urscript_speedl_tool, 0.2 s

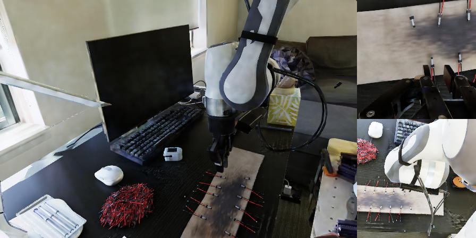R 107 448 596, 2 100 -8, -55 -6 -83, 24. Camera 497, -2 44 90, 100 5 0

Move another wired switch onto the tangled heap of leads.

speedl(in_tool([-0.011, 0.007, -0.002, 0.13, -0.15, -0.22]), a=5)
rq_move(183)
